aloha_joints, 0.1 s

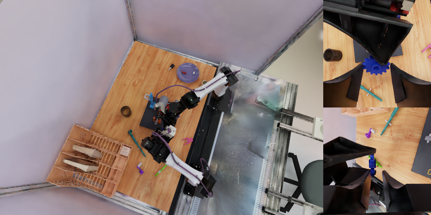R joints 50 93 76 -18 -4 57, 272 84 215, 47 68 -57, 13 -69 -71, 25. L joints -16 83 74 -54 52 78, 283 109 212, 5 -84 -55, -95 13 -28, 52. Camera 214 303 1349, 10 -28 -95, -94 -34 0
[-0.271, 1.450, 1.286, -0.937, 0.913, 1.356, 0.62, 0.877, 1.615, 1.331, -0.310, -0.077, 0.995, 0.30]

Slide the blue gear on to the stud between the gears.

[-0.271, 1.450, 1.286, -0.937, 0.913, 1.356, 0.13, 0.876, 1.611, 1.332, -0.293, -0.063, 1.003, 0.30]
